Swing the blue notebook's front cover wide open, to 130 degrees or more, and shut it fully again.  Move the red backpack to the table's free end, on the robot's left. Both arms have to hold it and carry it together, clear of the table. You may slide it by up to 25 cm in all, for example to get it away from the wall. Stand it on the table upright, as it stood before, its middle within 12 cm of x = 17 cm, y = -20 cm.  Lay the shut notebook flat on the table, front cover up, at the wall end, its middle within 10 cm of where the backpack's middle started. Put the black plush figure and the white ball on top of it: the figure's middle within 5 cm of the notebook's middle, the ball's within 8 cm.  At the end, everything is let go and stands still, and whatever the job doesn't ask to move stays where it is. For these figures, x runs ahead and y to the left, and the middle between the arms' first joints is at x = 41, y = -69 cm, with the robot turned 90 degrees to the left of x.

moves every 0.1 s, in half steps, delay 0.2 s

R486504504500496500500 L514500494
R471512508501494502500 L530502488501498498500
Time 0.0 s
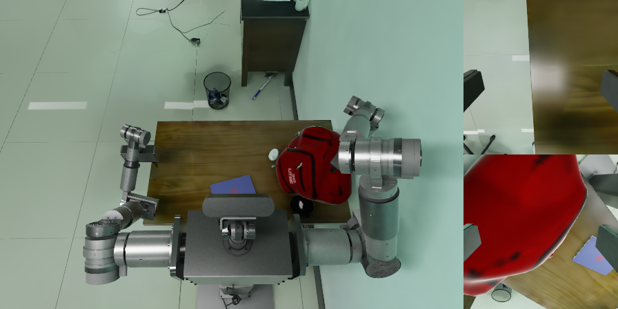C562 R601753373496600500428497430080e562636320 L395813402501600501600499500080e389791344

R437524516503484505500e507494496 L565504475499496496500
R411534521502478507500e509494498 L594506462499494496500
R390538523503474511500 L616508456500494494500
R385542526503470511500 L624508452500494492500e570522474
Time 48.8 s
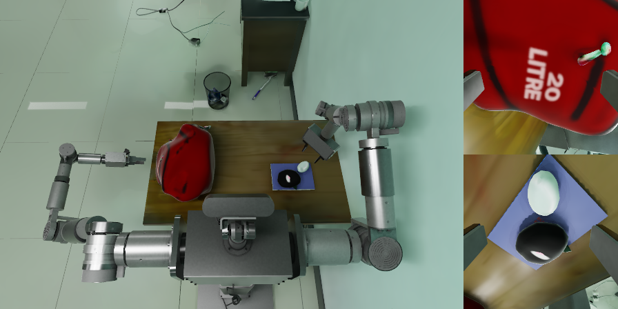C562 R590803409485599497566507425071e583665366 L394800402592536513538412473081e330771313

done
